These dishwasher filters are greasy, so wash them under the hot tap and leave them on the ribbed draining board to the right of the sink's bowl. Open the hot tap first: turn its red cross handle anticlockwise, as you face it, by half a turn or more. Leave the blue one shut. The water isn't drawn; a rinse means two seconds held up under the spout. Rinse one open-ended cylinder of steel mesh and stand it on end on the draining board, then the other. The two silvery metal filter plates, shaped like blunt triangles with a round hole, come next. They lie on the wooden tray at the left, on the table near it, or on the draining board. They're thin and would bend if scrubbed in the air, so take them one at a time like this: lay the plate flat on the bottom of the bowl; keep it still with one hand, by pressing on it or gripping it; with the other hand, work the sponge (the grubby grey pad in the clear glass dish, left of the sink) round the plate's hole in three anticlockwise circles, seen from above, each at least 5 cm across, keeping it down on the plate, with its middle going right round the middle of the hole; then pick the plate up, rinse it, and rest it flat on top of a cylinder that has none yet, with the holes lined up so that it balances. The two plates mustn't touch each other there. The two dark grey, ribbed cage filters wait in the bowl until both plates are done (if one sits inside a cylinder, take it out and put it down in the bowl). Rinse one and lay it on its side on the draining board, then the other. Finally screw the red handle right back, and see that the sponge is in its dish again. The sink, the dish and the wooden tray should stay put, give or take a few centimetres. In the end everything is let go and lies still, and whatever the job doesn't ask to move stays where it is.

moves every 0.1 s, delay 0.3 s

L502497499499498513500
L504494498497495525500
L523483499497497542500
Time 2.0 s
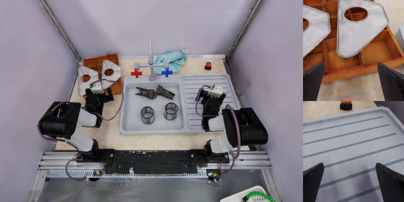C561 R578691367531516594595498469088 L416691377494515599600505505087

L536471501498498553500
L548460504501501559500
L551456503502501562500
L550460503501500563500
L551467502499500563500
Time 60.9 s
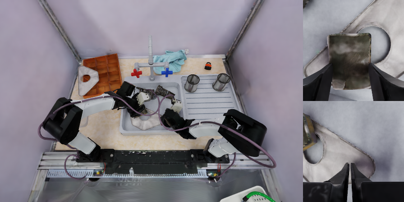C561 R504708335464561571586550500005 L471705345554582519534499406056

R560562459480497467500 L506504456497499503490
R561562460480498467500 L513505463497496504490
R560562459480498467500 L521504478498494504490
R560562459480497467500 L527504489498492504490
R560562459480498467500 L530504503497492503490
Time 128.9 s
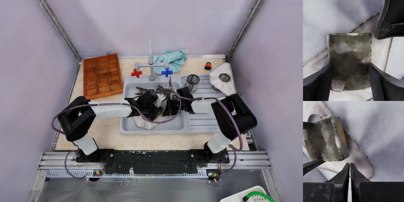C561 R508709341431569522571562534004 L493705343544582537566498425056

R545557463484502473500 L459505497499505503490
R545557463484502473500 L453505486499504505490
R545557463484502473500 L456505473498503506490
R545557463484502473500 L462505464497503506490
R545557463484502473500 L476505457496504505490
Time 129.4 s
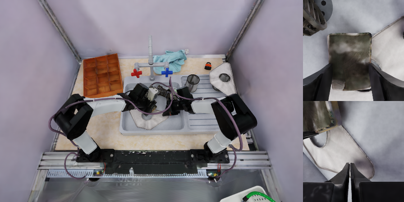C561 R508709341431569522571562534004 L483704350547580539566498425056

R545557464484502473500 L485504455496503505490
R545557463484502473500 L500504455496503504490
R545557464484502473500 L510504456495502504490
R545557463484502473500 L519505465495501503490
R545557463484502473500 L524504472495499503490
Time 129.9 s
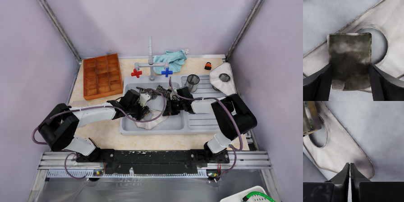C561 R508709341431569522571562534004 L475705339545580540565501424056

R545557463484502473500 L528504486495499502490
R545557464484502473500 L532503496494499502490
R545557464484502473500 L529502507494499502490
R545557463484502473500 L526501515494500501490
R545557463484502473500 L518501523495500500490
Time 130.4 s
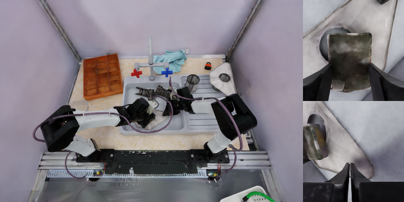C561 R508709341431569522571562534004 L485705333544581540564503423056

R545557463484502473500 L510500529496501500490
R545557464484502473500 L497501531496501500490
R545557463484502473500 L486501533497502501490
R545557463484502473500 L473502528498503502490
R545557463484502473500 L466503523499503502490
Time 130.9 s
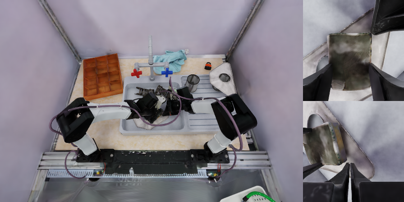C561 R508709341431569522571562534004 L494705341544582537565499424056

R545557464484502473500 L461504511499504503490
R545557463484502473500 L457505499499504503490
R545557463484502473500 L454506485499504504490
R545557463484502473500 L454506475498503505490
R545557463484502473500 L464505464497504506490
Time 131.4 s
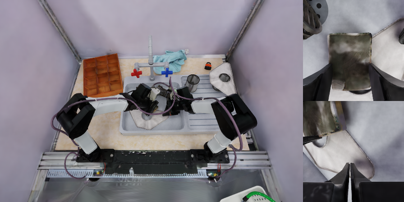C561 R508709341431569522571562534004 L486705350546580538566497425056

R545557463484502473500 L473504457496504506490
R545557464484502473500 L486503454496504505490
R545557464484502473500 L496503452495503505490
R545557463484502473500 L507504459495502504490
R545557463484502473500 L512505467495500503490
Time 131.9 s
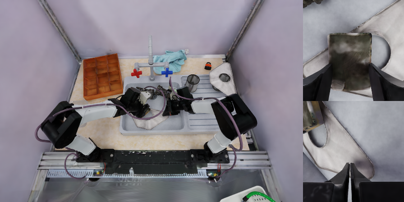C561 R508709341431569522571562534004 L475705343545580540566501425056

R545557463484502473500 L511504475495499503490
R545557464484502473500 L506505482495499502490
R545557464484502473500 L507505487495499502490
R545557463484502473500 L508504491495500502490
R545557463484502473500 L510502491495501502490
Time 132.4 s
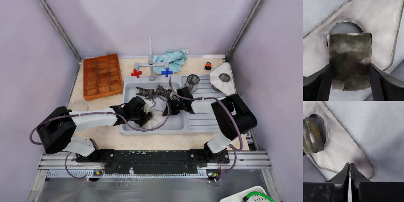C561 R508709341431569522571562534004 L480705332545580540564502423056

R545557463484502473500 L512501491495501501490
R545557463484502473500 L511500491495502501490
R545557463484502473500 L511500491495502501490
R545557464484502473500 L513498491495502500490
R545557463484502473500 L512498491495502499490
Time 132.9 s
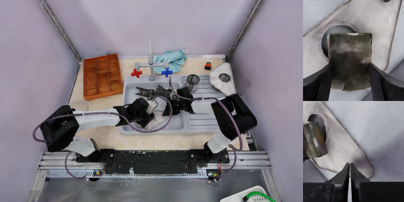C561 R508709341431569522571562534004 L482705332542581541566503425056

R545557463484502473500 L511497491495502499490
R545557463484502473500 L510497491495503498490
R545557464484502473500 L510497491495503498490
R545557464484502473500 L509497491496503498490
R545557463484502473500 L500500500500500500490
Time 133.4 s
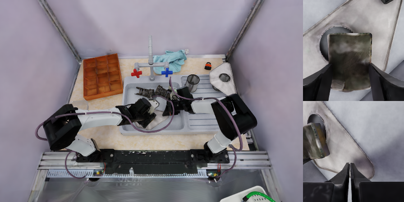C561 R508709341431569522571562534004 L483705332540582541567504425056

R545557463484502473500 L500500500
R545557463484502473500 L498501501
R545557464484502473500 L498501501
R545557463484502473500 L498501501
R545557463484502473500 L498501501
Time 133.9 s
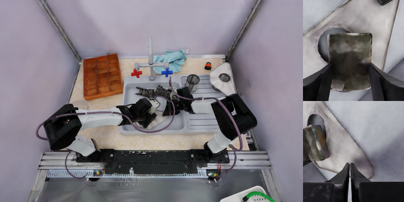C561 R508709341430569522571562534004 L484705332541582540566504425056

R545557463484502473500 L498501501
R545557464484502473500 L498501501
R545557464484502473500
R545557463484502473500
R545557463484502473500
R545557463484502473500
R545557464484502473500
R545557463484502473500
R545557464484502473500
R521527480491501488500 L492491496498499503490
R497496497498499503500 L485481492496499505490
R502493493497498498500 L471465494496496505490
R509491487495498493500 L459450496497493504490
R506482492500491488500 L442450502499487500490
R499471499507484486500 L430456506500484498490
R482472514518470483500 L417472504499483499490
R472480521525460479500 L409488499497483501490
R467491521527453475500 L409495495496485502490
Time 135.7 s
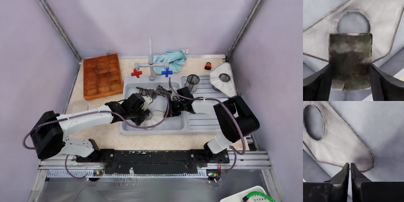C561 R509706338435574517574557536005 L470691334536582544575503434056

R467502520526451472500 L413495496496487501490
R470504518523455473500 L416492499498487500490
R471501519522458476500 L417491501499488500490
R475498516518468482500 L418492501499487500490
R478497513513477488500 L419490503500487500490
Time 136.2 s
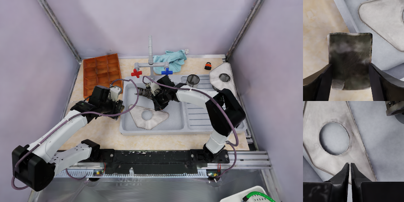C561 R492700347447584511551522583005 L433686339521582554592501462056

R490498508507487492500 L419485507501487500490
R497498506504493495500 L417481513503486500490
R501498504502496497500 L420485515504486501490
R501498503501498498500 L424491516505487501490
R500497502 L447505515506493503490
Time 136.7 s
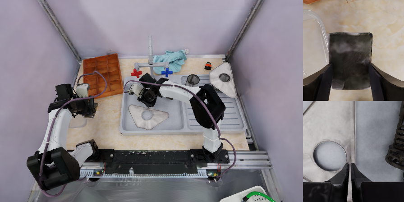C561 R483700351456589511527502596005 L396686341503584555600500494056

R499497502 L465514517507497504490
R499497502 L485522514507501504490
R498498502 L495530511506503503490
L499531507504503501490
L499526508504503501490
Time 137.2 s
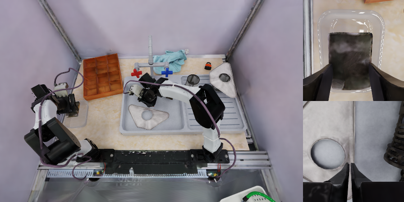C561 R484699352457590511525500597005 L375691344494584555599500511056

L498518509505503502490
L498513508505503502490
L500509506504503501490
L501506505503503500490
L501502505503503500490
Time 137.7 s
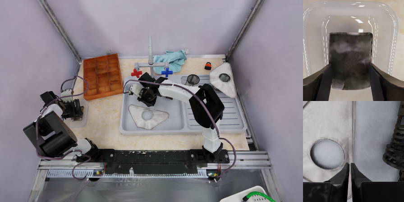C561 R484699352457590511525501597005 L376705343495584553599499511056

L501499505503503500490
L500497505503503501490
L500496505503503501490
L501496504502502500490
L501497504
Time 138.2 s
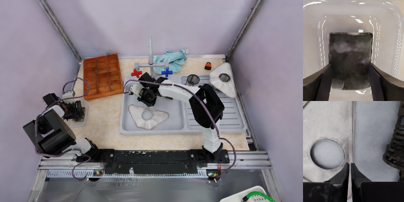C561 R484699352457590511525501597005 L376707343495584554599499510056

L501497503
L501497503
L500497502
L500497502
L499497501
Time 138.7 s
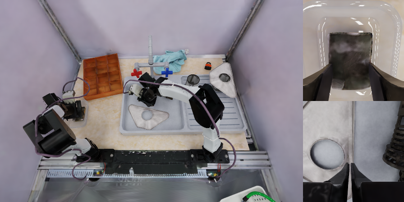C561 R484699352457590511525501597005 L376707344496583555600499509056

L499498501
L499498501
L499498501
L499498501
L498498501
L499498501
L499498501
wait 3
R497508502501501501540 L500499500500500500524
